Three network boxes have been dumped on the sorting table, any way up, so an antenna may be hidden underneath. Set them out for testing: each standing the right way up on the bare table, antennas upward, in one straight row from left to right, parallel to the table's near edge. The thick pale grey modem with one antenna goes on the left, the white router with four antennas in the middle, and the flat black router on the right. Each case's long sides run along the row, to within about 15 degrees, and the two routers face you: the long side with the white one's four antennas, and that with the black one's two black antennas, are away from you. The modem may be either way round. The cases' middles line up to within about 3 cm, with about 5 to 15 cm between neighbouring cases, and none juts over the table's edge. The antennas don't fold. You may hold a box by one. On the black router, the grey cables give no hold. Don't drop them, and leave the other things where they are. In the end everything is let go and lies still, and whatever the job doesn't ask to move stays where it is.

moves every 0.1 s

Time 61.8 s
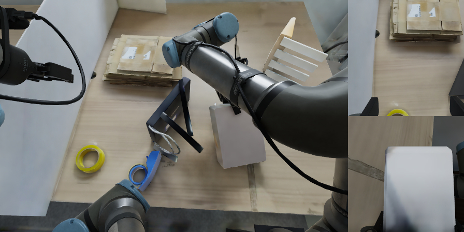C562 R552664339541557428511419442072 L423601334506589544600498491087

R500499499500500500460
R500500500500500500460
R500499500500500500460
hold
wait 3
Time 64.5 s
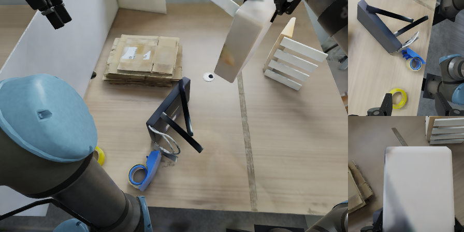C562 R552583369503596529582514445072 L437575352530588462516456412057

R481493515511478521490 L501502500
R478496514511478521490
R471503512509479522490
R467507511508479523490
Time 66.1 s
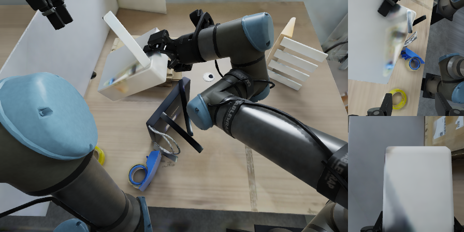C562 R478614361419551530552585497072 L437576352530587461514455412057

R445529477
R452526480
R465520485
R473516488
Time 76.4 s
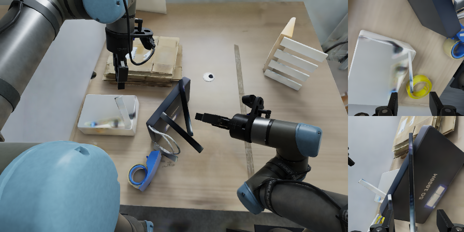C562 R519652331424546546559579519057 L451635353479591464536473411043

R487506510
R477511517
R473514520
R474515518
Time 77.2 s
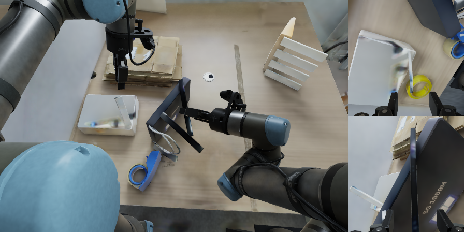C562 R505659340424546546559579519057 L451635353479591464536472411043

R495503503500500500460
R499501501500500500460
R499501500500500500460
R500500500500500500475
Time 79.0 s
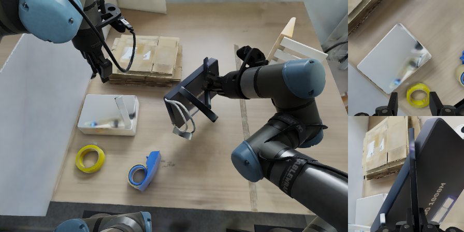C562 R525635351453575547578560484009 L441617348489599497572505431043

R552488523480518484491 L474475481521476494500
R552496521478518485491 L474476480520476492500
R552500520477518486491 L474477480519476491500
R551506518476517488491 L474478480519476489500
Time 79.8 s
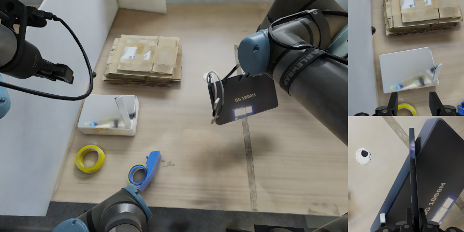C562 R562638364494600503570507429009 L425602335504592539599503483043

R546524510474518494491 L492493494508490493500
R543531507473517496491 L496497497504495495500
R542536506473517497491 L498498498503496497500
R533542503476515499491
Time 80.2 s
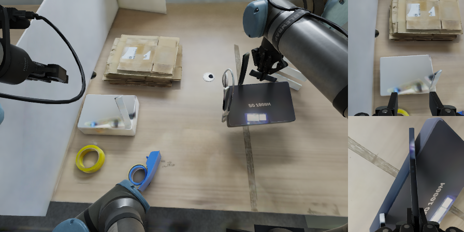C562 R577650367496595471553477418009 L423601334506590544600498491043

R526544502480513500491
R514538500486509500491
R508530500491505500491
R502518500496502500491
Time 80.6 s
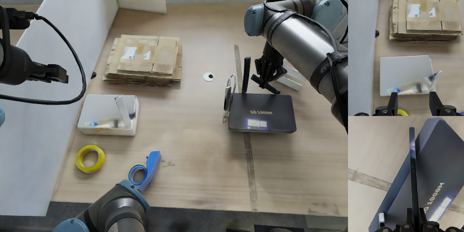C562 R582663367492589456544463418009 L423601334506589544600497491043

R501513500
R501506499
R501503499
hold
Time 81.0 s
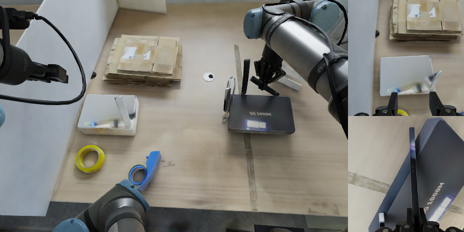C562 R583665367492589455544463418009 L423601334506589544600498491043

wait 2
R500505499498500500491
R499510500498499499491
R499516501497499499491
R499519501497498498491
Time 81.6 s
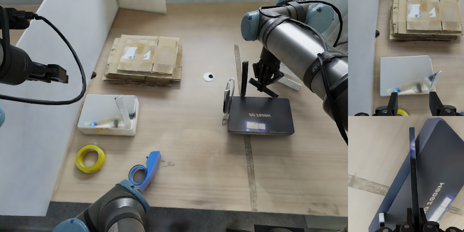C562 R583669367493588453544460420009 L423601334506589545600498491043

R499519500497499499491
R499515500498499499491
R499510501
R500509500
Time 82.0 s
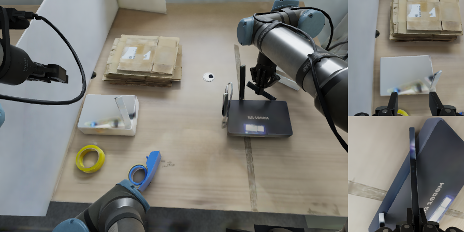C562 R582674367494587451545458421009 L423601334506589545600498491043

R500505500
R500504499
hold
hold
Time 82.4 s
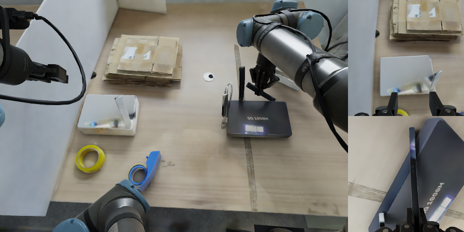C562 R582675367494587450545458421009 L423601334506589545600498491043

hold
hold
R500500500500500500536
R500500500500500500536
R500499500500500500536
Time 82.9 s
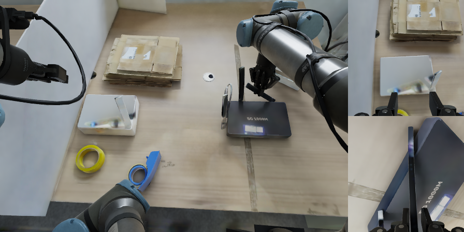C562 R582675367494587450545458421018 L423601334506589545600498491043

R500499500500500500526
R500491505500500500513
R501482511
R502470518
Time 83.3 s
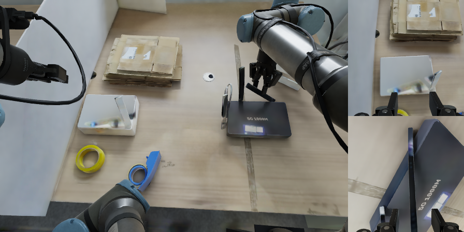C562 R582672369494587450545458421044 L423601334506589545600498491043

R503465520
R503466519
R502472516
R502483511
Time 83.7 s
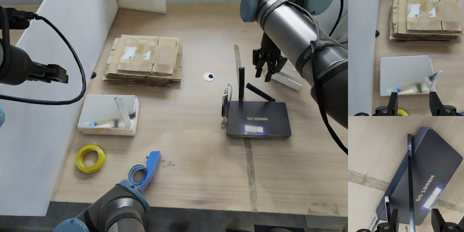C562 R583660376494587450545458421044 L423601334506589545600498491043

R501488508
R501495503
R501497502
hold
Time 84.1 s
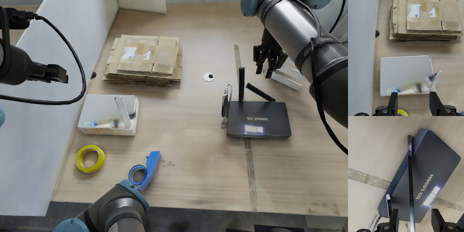C562 R583658377494587450545458421044 L423601334506589545600498491043

hold
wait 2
R503496504503497499538
R505491507505495498538
R513482518510490496538
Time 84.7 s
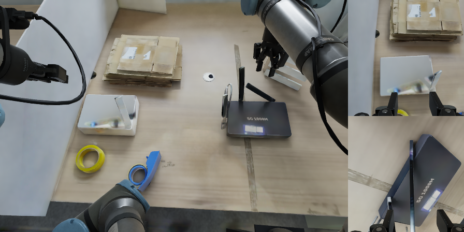C562 R585656379498589454547460422064 L423601334506589544600498491043

R519475525512487495525
R527468538517483495512
R530466543518482495500
R532466548520481496500
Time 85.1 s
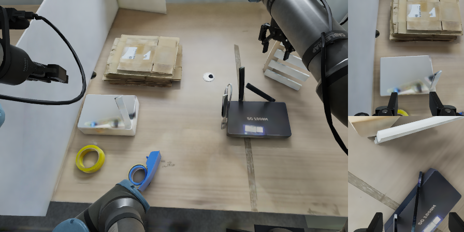C562 R594646392511596473561472426082 L423601334506589544600498491043

R532467548520481497500
R532470549521481499500
R531471550521481500500
R527479544518483501500
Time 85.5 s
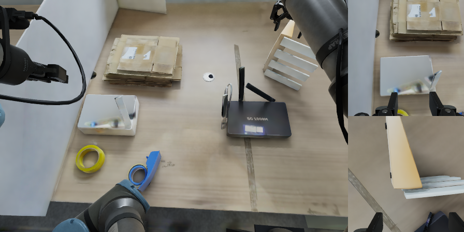C562 R605637408516599499576487436082 L423601334506589544600498491043

R522485537516484501500
R515495526512488502500
R510500518509491502500
R505503509505495501500
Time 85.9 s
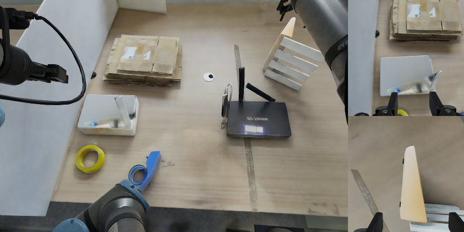C562 R611634420512598518586499449082 L423601334506589544600498491043

R503504505503497500500
R501503501
hold
hold
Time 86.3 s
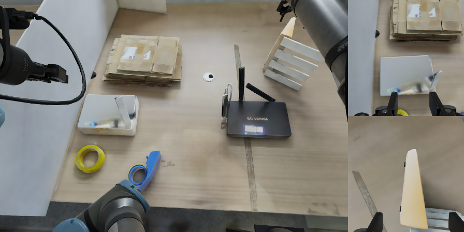C562 R612635421512597520587499450082 L423601334506589545600498491043

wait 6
R501508502
R502516504
R503529507
R504538508
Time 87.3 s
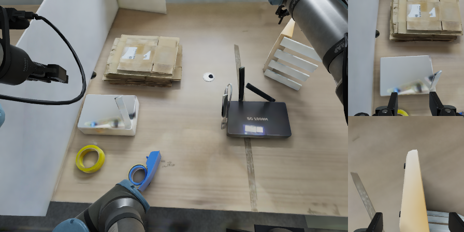C562 R612639422512597521587500450082 L423601334506589545600498491043

R504537507
R504531506
R502521504
R502517503
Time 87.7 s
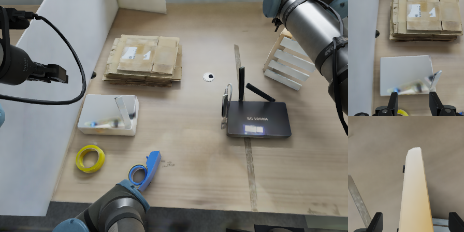C562 R614651424512597521587500450082 L423601334506589545600498491043

R501511502500500500460
R501508501500500500460
R500505501500500500460
R500504500500500500460
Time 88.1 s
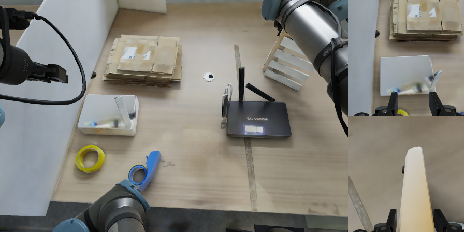C562 R614652425512597521587500450050 L423601334506589545600498491043

R500503500500500500460
R500503499499500500460
R500503499499500500460
R500503499499500500460
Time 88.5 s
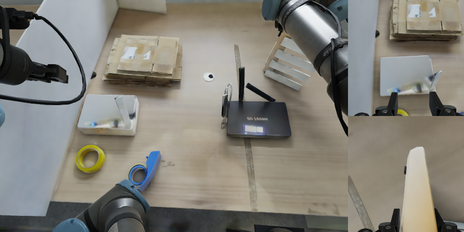C562 R614652425512597521587500450042 L423601334506589545600498491043

R500503500
R500502500
R500502500
R500503500
R500503500
R500502500
R500502500
R500503500
R500503500
R500502500
R500502500
R500493500
R500484499
R498465496500502500490
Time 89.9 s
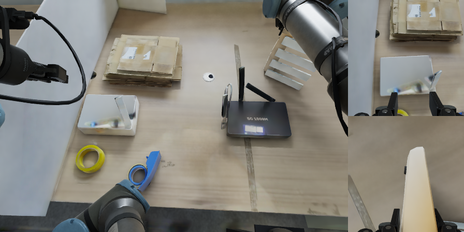C562 R614650424512597520587500450042 L423601334506589545600498491043

R496451492501504500490
R490438483501510500490
R486435476500513500490
R480436467499518499490
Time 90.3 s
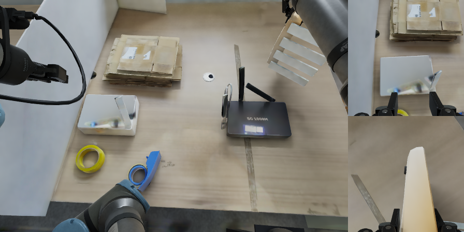C562 R610630417514597518580499440042 L423601334506589545600498491043

R477439463499519497490
R472447456496522495490
R470451453494524494490
R465459450491527493490
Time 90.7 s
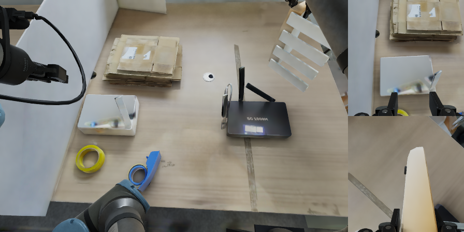C562 R600611401524597506559490420042 L423601334506589545600498491043

R463463449490528492490
R461471451488528493490
R461479454487529494490
R460487459486529496490
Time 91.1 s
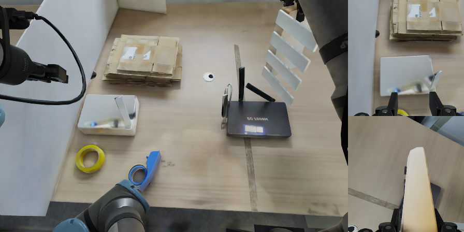C562 R587601383530594481526473407042 L423601334506589545600498491043

R460490461485528496490
R460495465484528498490
R460499467484528499490
R460504472484528501490 L506499502499504500513
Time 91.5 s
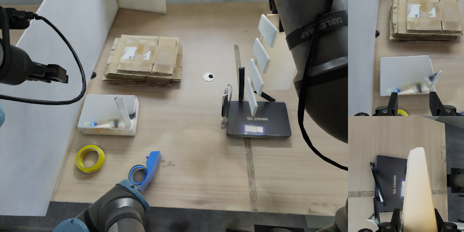C562 R574600372523587457496457410042 L423601334506589545600498491043

R459506474484527502490 L511498505498508500513
R459510479484527504490 L528497513497515500512
R460513481484528505490 L539497519497519500500
R461518486484528507490 L555496526497523500500
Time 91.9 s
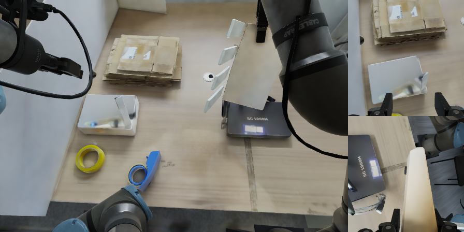C562 R557604363497575434467437430042 L434600339514591540596497473056

R461521489484528508490 L560496529497524500500
R461525494486527510490 L565496531498525499500
R460528498487527511490 L564496531498525498500
R460537504488527513490 L564497531499525498500
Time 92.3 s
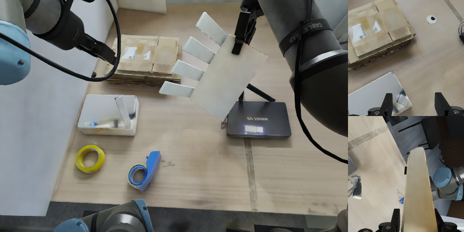C562 R545613361468562428457423453042 L454598349525591532585495448056

R461542508488527513490 L564498531500524498500
R468545511491520511490 L565500531501524497500
R475543512493514509490 L565501531501524496500
R486535509497506505490 L557504527501522496500
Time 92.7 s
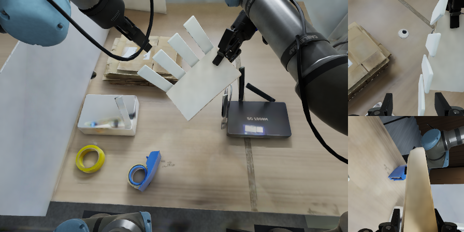C562 R532630365440546434459412475042 L480598361538590521562492422056

R492531506498503502490 L550506524502520497500
R497519503 L536508517502515497500
R497514501 L528508513501512497500
R498506500 L515508507500507498500
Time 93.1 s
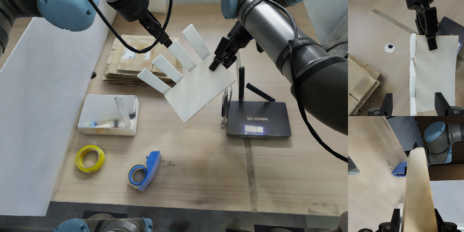C562 R531637366439545435460412476042 L493601367545588515547491412056

R499503500 L510507504500505499500
L504505501
L502503500
L501501500
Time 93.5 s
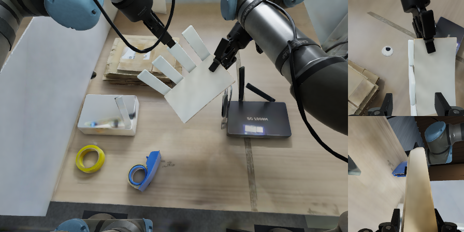C562 R531638366439545435460412477042 L494602368546588514544491411056

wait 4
L504508502
L507515503
L512527504
L514531504500500501500
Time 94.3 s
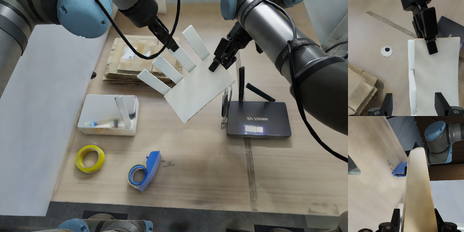C562 R531638366439545435460412477042 L498608369546588514544491411056

L514531504
L512525503
L508517502
L506513501
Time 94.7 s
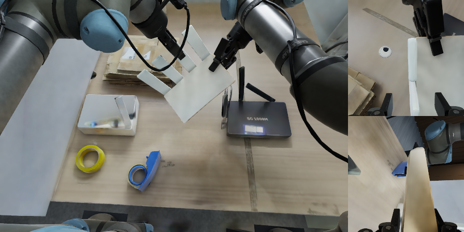C562 R531638366439545435460412477042 L502616370545588514544492410056

L503508501500500500460
L502506501500500500460
L501502500500500500460
L501501500499500500462
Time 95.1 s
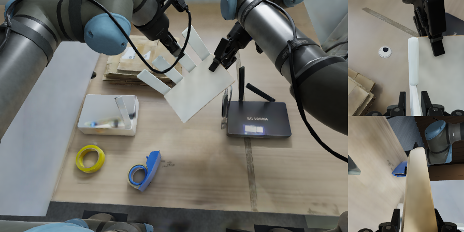C562 R531638366439545435460412477042 L502618370545588514544492410017

L500500500499500500478
L500500500500500500487
L500500500500500500492
L500500500500500500492
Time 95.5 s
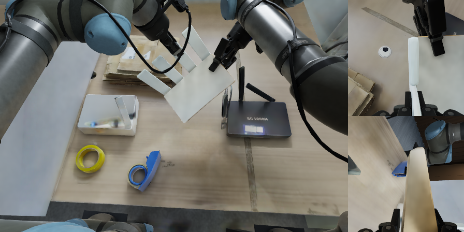C562 R531638366439545435460412477042 L502619370545588514544492410009

L500500500500500500492
hold
hold
hold
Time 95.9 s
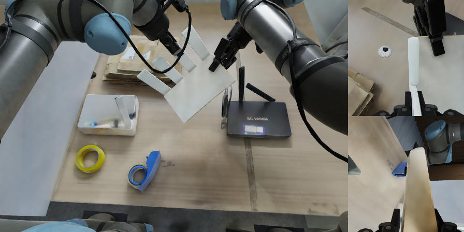C562 R531638366439545435460412477042 L502619371545588514544492410009

R500500500500499500540
R500499500500499500540
R500499500500500500540
R501500500500500500534
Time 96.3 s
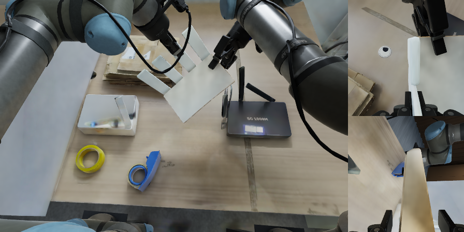C562 R530637366439545434460411477061 L502619371545588514544492410009

R505497505500500500521
R510493510500500500507
R516490517
R519488520
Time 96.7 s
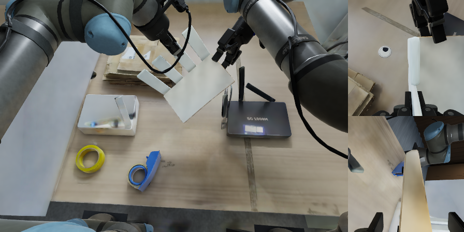C562 R534634370439545435460411477081 L502619371545588514544492410009

R518488519
R515490516
R510494510
R507497507
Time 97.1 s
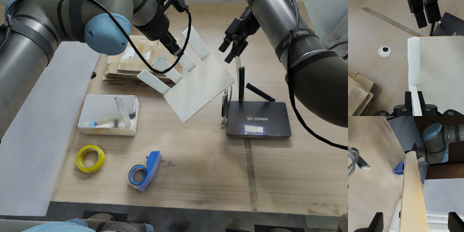C562 R539631375439545435460411477081 L502619371545588514544492410009

R503500503
R502500502
hold
hold
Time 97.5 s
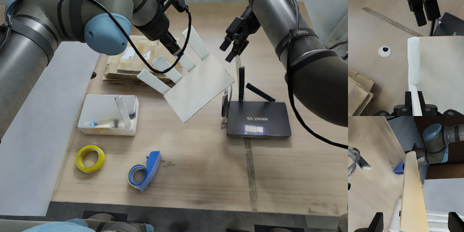C562 R540631376439545435460411477081 L502619371545588514544492410009

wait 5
R506496503503501498500 L499499502499503503491
R512492507505501497500 L497499504498506505491
R525483502511503493500 L492505509497512510491
R533477495515505490500 L489513510497515513491
